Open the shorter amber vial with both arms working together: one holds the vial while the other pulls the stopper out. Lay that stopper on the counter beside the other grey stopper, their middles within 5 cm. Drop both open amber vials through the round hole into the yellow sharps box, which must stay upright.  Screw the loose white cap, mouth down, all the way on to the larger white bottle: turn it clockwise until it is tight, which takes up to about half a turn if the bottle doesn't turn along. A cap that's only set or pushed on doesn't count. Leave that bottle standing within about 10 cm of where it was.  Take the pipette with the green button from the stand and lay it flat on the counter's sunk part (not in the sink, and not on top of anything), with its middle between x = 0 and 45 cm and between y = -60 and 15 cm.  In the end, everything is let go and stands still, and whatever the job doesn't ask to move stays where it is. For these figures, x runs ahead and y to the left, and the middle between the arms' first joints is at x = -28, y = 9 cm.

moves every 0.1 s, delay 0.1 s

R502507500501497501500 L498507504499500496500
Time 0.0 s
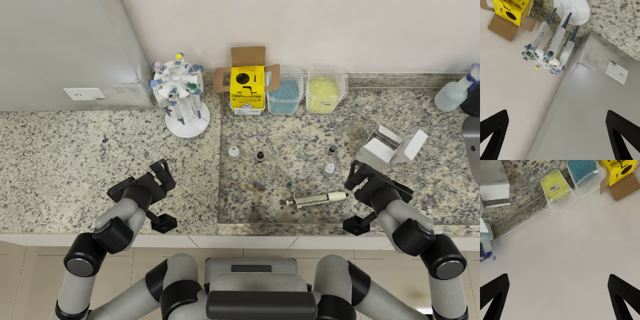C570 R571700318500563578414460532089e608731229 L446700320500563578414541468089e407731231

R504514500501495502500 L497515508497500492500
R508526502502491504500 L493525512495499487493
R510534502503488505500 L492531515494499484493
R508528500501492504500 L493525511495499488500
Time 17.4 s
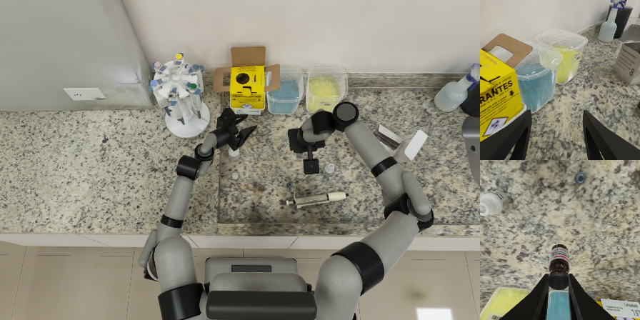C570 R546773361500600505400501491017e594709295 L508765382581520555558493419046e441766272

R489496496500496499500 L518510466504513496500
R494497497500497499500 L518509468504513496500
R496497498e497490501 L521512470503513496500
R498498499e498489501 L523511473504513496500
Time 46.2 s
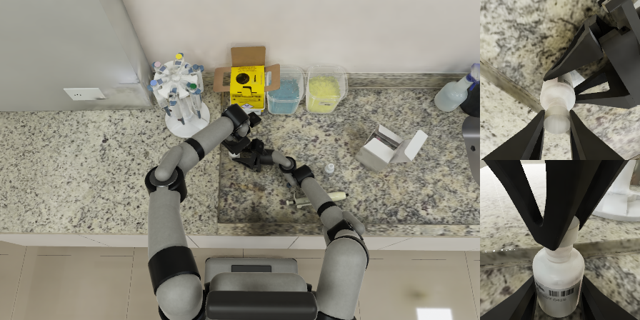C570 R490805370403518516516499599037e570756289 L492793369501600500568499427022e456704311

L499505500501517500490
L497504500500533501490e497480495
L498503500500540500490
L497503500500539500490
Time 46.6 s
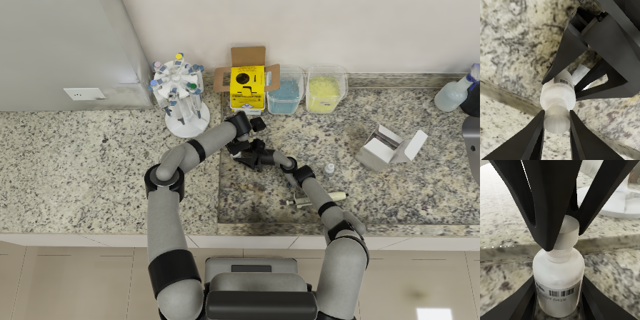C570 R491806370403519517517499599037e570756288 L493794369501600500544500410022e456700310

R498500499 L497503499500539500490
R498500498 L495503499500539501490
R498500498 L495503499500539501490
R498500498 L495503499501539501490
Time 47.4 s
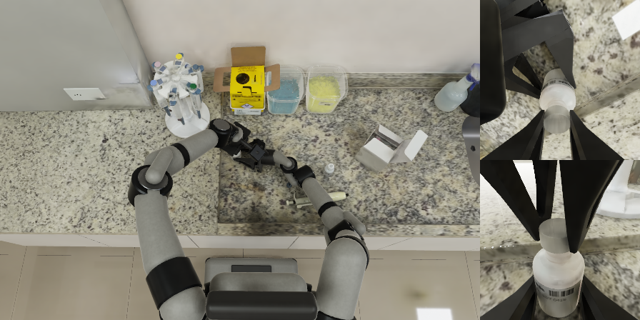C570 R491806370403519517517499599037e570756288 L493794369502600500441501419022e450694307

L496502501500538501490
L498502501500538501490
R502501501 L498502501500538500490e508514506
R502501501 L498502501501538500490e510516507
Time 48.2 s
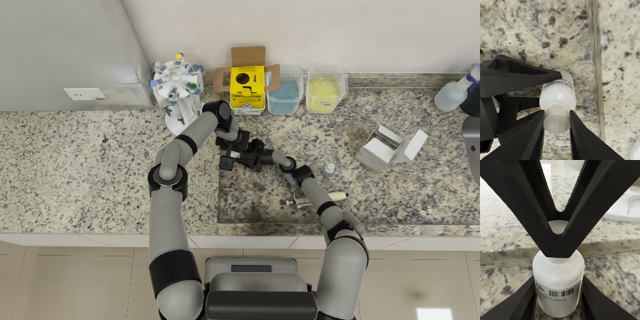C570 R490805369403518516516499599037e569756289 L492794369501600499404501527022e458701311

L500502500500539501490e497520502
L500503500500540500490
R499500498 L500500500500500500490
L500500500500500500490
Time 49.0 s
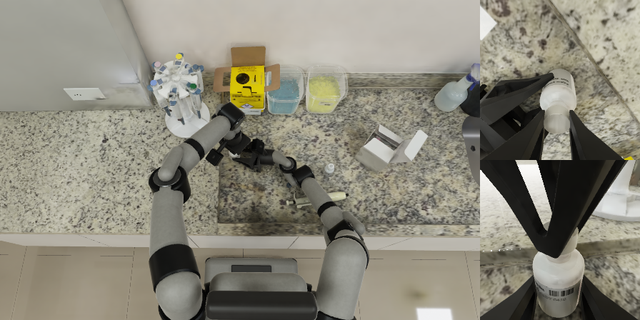C570 R490805369403518516516499599037e570756288 L492794369502600498424502564021e458707312

L500501501501510500490
L500501501501508500490
L500500501501503501490e505495500
Le505495500
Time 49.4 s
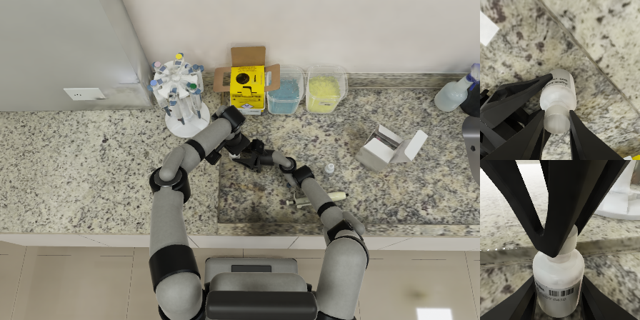C570 R490806369403518516516500599037e570756288 L492795369502600498429503571021e458707312

hold
L501500502
hold
L501500502
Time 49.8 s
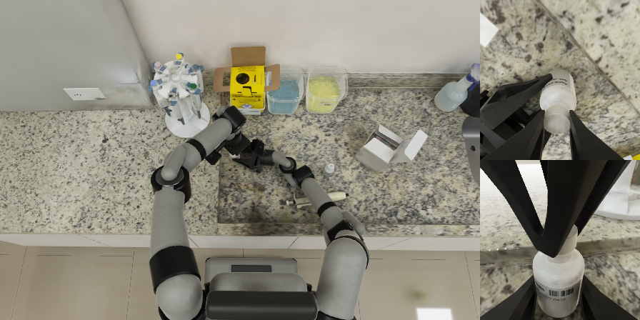C570 R490805369403518516516500599037e570756288 L492795369502600498429502571021e459705312

hold
hold
hold
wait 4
L499500500500500500525
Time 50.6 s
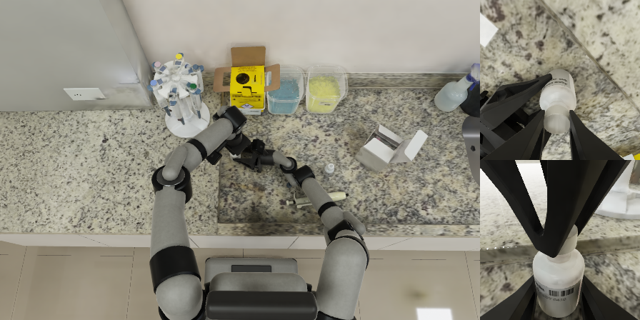C570 R491806369403518516516499599037e570756288 L493795369502600499430502571021e459705312

L499500500500500500525
L499500500500500500519
hold
hold
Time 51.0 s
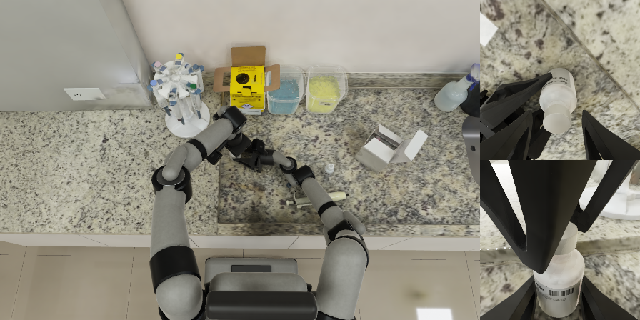C570 R491805369403518516516499599037e570756288 L493795369502600499430502571045e459705312

hold
hold
R500501500499500500524 L499490499
R500501500499500500524 L500480499
R500501500500500500518 L499472502503496501500
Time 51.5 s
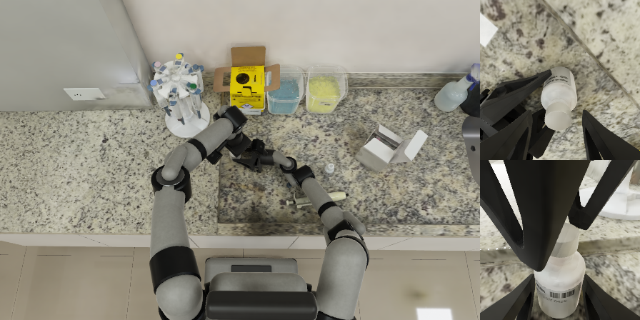C570 R491805369403518516516499599050e570756288 L493793369502600499430502572045e459704311

L497470506506491502500
R502500500 L497475507509487501500
R505499499 L496480509512485501500
R512498498 L495484508512484502500
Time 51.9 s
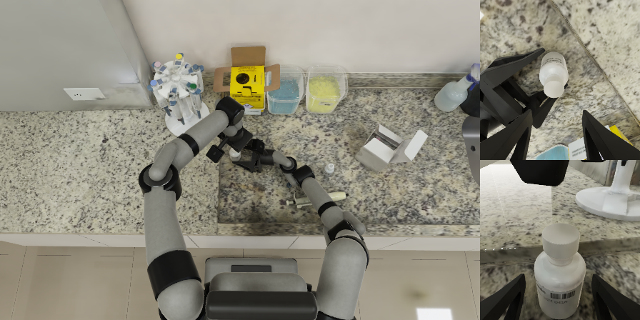C570 R491805369403518516516499599059e570755288 L493783371499600509422494562045e453698310

R518495498 L494483510512483502500
R524496496 L495483509512484502500
R526496495 L496483509512484502500
R527495495 L496483509512484502500
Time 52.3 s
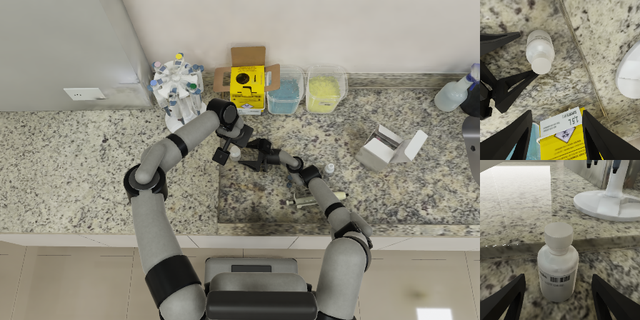C570 R497802369403517516516498599059e575754286 L492777375493597525410483540045e447692307

R528495495499501499500 L496484508512484502500
R529493495499502498500 L495484507512484502500
R530493495498502497500 L495484507512484502500
R531493496498503497500e525493484 L495485508512484502500
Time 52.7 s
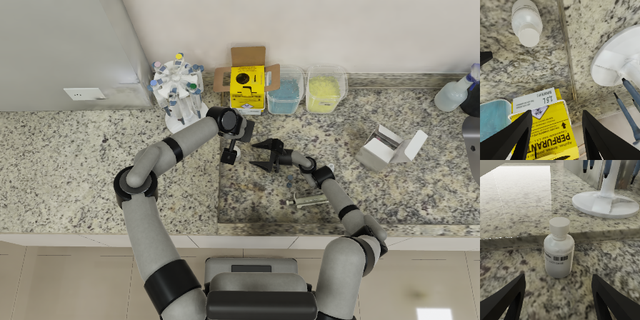C570 R507798367403518516516499599059e584751283 L491771379483590539404475515045e444687304

R533492497499504497500e524493484 L495485508512484502500e492501497
R532492496500505498500 L494486507511484502500e493504498
R533495496499505497500 L494488507511484501500
R532494496498504497500 L494490507511484501500
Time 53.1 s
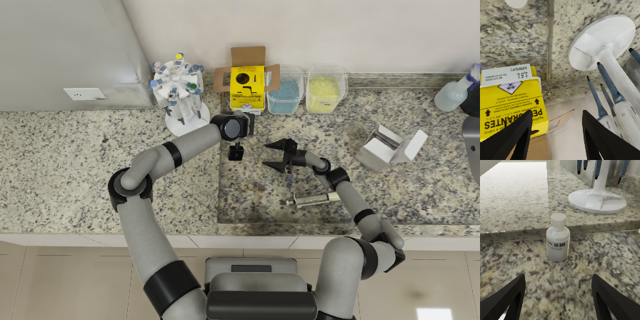C570 R518794365404521519519499598059e593747278 L488764383470581550405472489045e442686303

R532492497498504497500 L495489506511484501500
R532491498499504497500 L493490506511484502500
R533491498500505497500 L496489507511485502500
R532491498500505498500e517487486 L497490507511485502500
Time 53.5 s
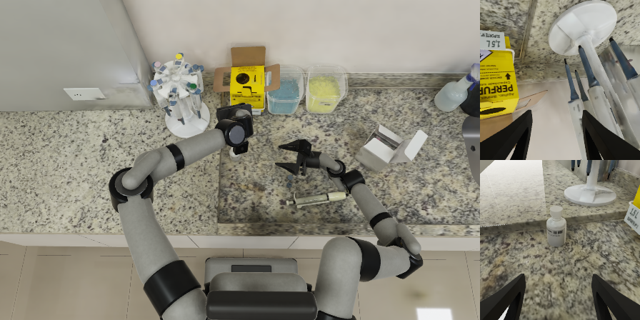C570 R528791363405524521522500598059e599742274 L484759386458573554410474464045e442687303

R532491497499504498500e515488486 L496491506511485502500
R531492495498504498500 L494492507511484502500
R530493493498503497500 L493492507511484502500
R531492494499503497500 L494492507511484502500e523498506
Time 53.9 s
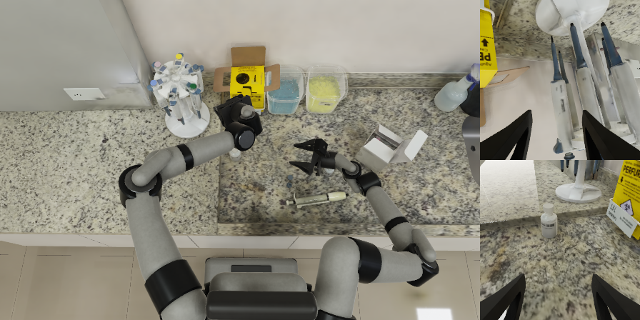C570 R541786362407526527528500596059e606735269 L482752390442561554423481439045e447688305

R531490496499503498500 L495492507511484502500e527496506
R519494497 L499493504507491501500
R516496497500502498500 L502490505507493500500
R516495496 L498491505507491501500e521496502
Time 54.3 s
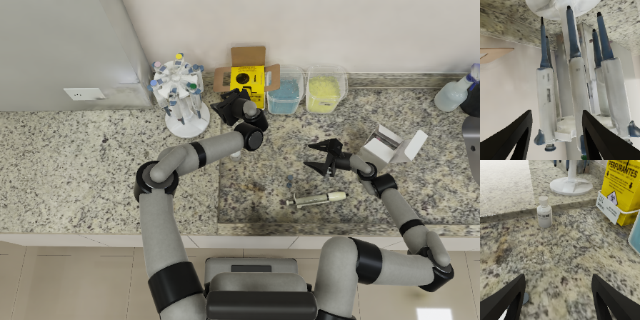C570 R551783360409529530531500595059e610728266 L479750392431552550436488424045e455688307

R519494497500502499500 L497493505507490501500e525495502
R514497499 L502495502504494500500
R510498497 L503495503503496500500
R509498497499501499500 L499497502503495500500
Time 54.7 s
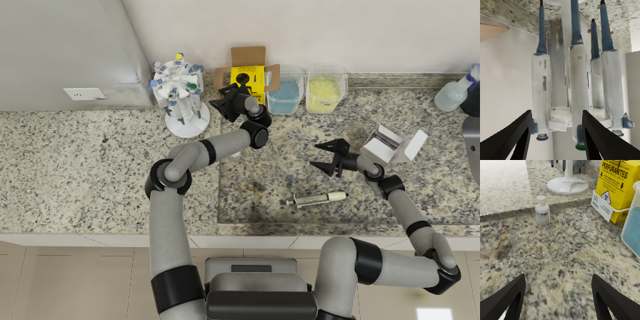C570 R556780360410530531533500595059e611725265 L478747394425547547444494417045e461687308

R511498498 L497497502504494500500e517495500
R509497499e503498495 L499498501503495500500e520493499
R508497499e503499495 L503497501502497500500
R507499497499501500500 L504494503504497500500
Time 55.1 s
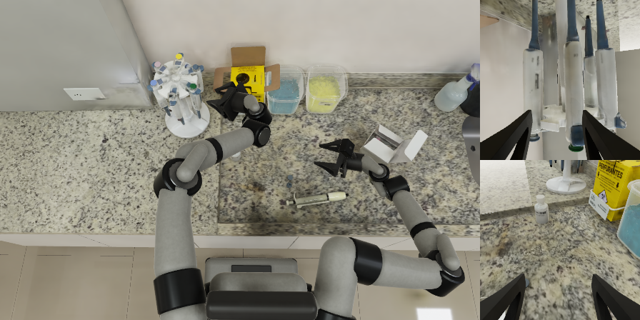C570 R559779359410530532533499594059e612723264 L475747394422545543450496413045e466686308

R507500496 L501497502503496500500
R505500497 L500499501502497500500e515497498
R502500498 Le512496498
L503500499
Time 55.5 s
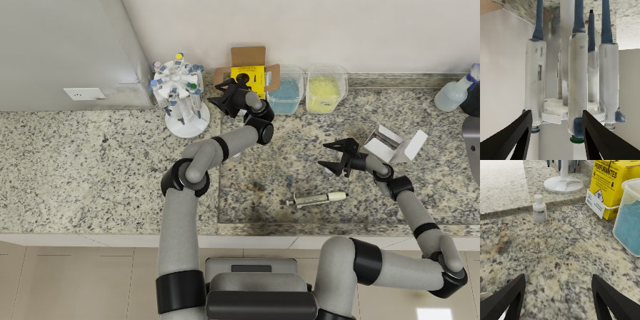C570 R562778359411531533535500594059e613722263 L476745396420542542454499411045e470686308

L504497501
L502499501
L502500501
hold
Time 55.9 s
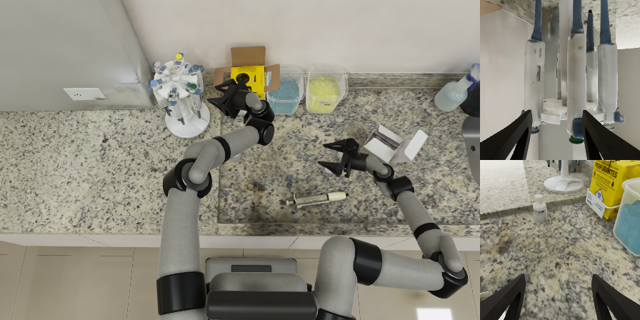C570 R562778359411531533535500594059e613722263 L476745395420542542454500411045e471685307

hold
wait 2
L491507497500499499500
L482513495
L473519496
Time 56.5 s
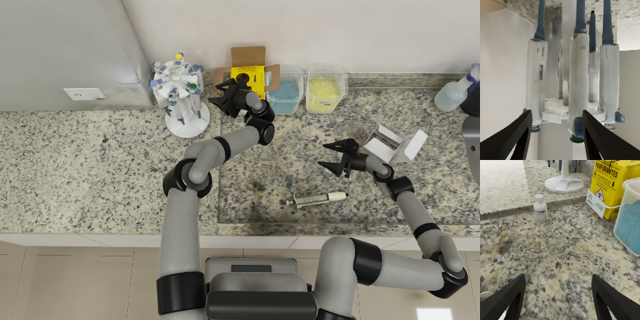C570 R562778359411531533534500594059e613722263 L476745396420543543453502412045e471685307

L464523499498498501500e490505500
L468520502498498500496e495505500
L477513505
L488507505
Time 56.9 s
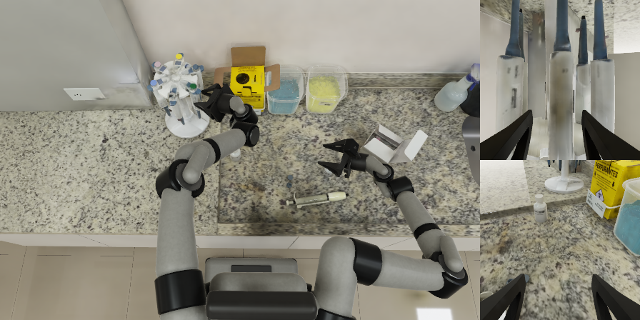C570 R562778359411531533534500594059e613722263 L464752396420543541455501411043e467687308

L491508502
L496507500
L497504499
L498502499499500501473
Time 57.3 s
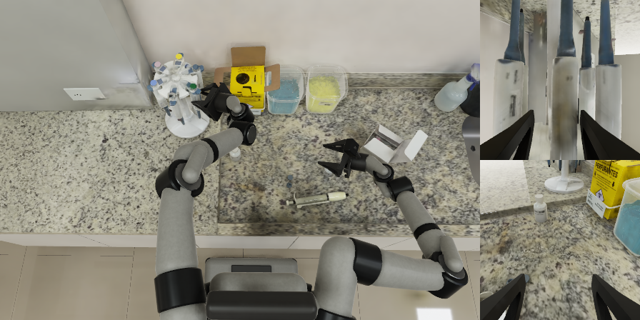C570 R562778359411531533534500594059e613722263 L462754398420543541455501411041e467688308

L498502499499500501473
L498502499499500500485
L497502499499500500491
L498502499499500500491
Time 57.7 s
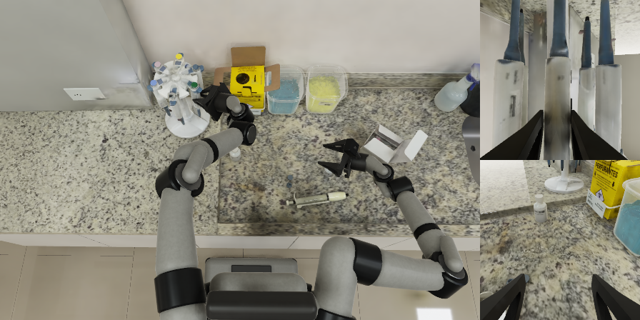C570 R562778359411531533534500594059e613722263 L462754398420543541455501411024e467688308

L499502499499500500491
L499497499
L500492499
L513489493e510488496
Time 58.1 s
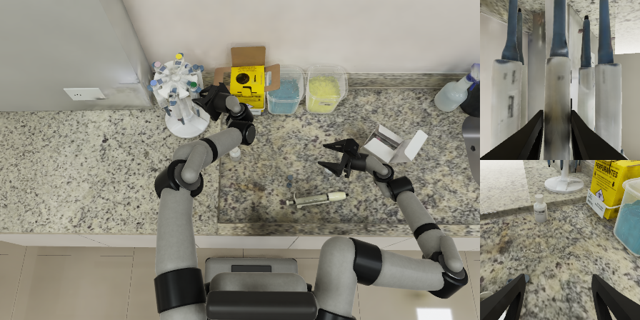C570 R562778359411531533534500594059e613722263 L462754397420543541454500411024e467688308

L524488489e516486496
L524488493
L523490493
L517490492
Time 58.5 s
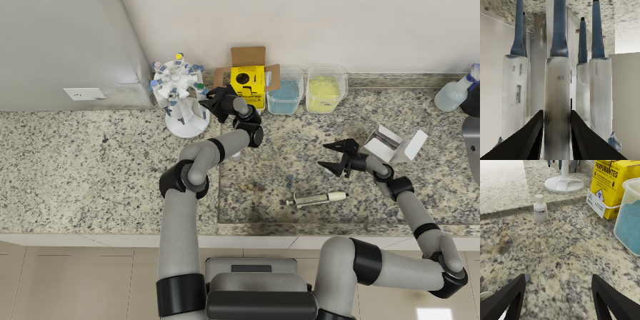C570 R562778359411531533534500594059e613722263 L468751394420544541454499411024e470684307

L515489493
L514491495e515491495
L513493495e517491495
L512491498
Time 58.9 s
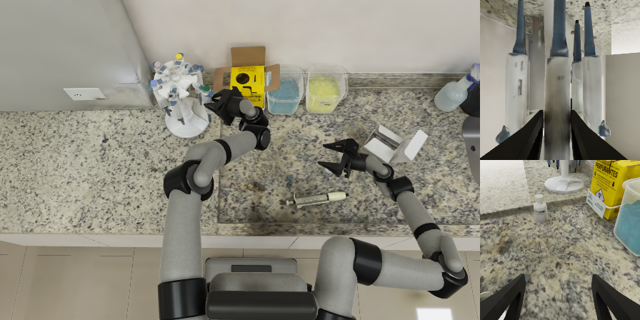C570 R562778359411531533534500594059e613722263 L472750391420545539455498411024e473682305

L509489500
L506493498
L507494497
L508495496
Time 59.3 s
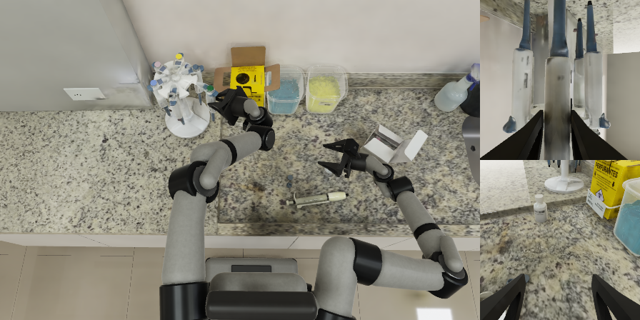C570 R562778359411531533534500594059e613722263 L475747390420544541455500411024e476680305

L506495497e511495496
L503496499e510496496
L504494502
L502494503
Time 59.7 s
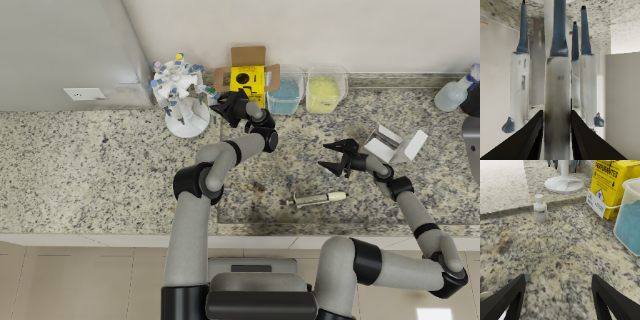C570 R562778359411531533534500594059e613722263 L476748389420545540455499411024e478679304

L502495502
L502496501
L502496501
L501498501
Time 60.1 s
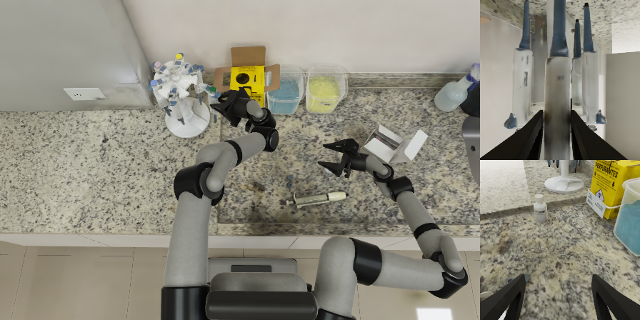C570 R562778359411531533534500594059e613722263 L477747389420544540455499411024e479679304

hold
hold
L504500499500501498490
L509500499501502496490
L520501497502505490490
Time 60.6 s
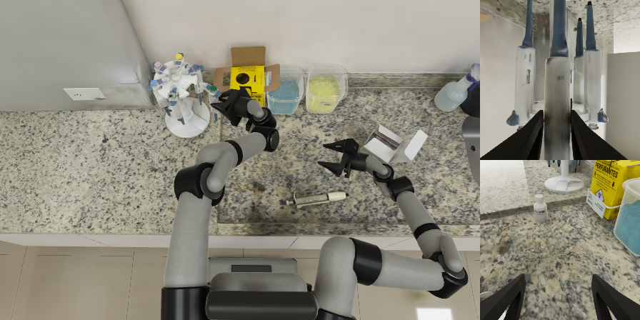C570 R562778359411531533534500594059e613722263 L478746389421544542454501411024e478678303

L527501496502507485490
L528502495502507483490
L526503496503507483490
L525510495503507483490
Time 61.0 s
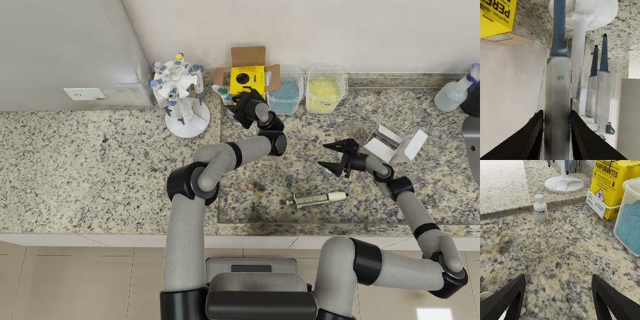C570 R562778359411531533534500594059e613722263 L490747388436558551446515417024e475675303

L524515494503508483490
L521524494502508482490
L518530493501507482490
L516532494501507482490
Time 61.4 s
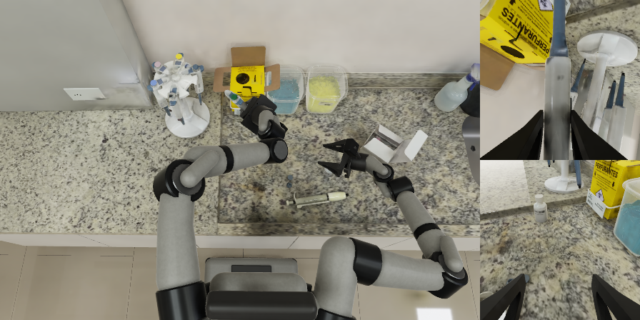C570 R562778359411531533534500594059e613722263 L502752387459567562442533426024e468677304

L517533493501507482490
L517533493501507482490
L517533493501507482490
L517533493501508482490
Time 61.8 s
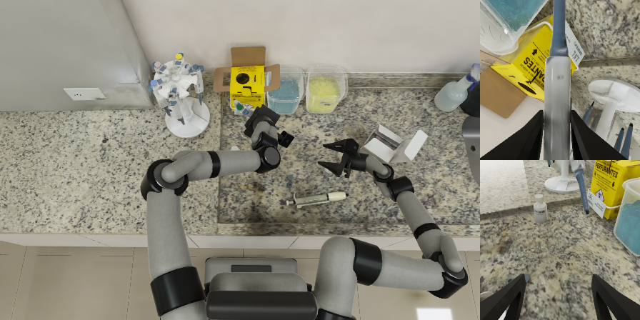C570 R562778359411531533534500594059e613722263 L510763385484572568444550434024e458687307

L519533493501509482490
L518533493502509482490
L519532493502508482490
L518533495501508482490
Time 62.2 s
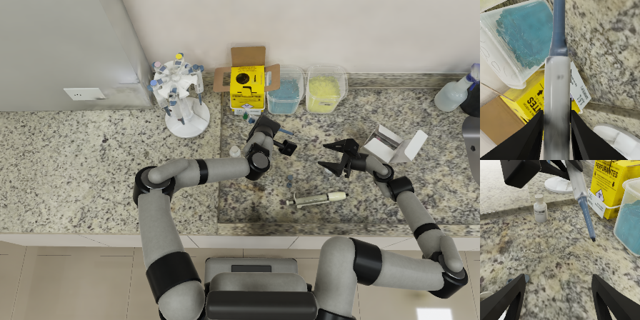C570 R562778359411531533534500594059e613722263 L518774384511570571452566442024e450701308

L518532497501509482490
L514532501502508483490e488545492
L511535503502507483490e492546491
L512537503502508482490
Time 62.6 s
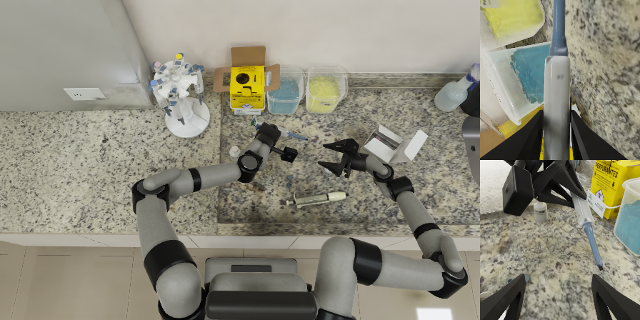C570 R562778359411531533534500594059e613722263 L526784384537561570463579451024e445716306

L512537503501508483490
L512533503501507485490
L515530501502507487490
L512527497501504492490
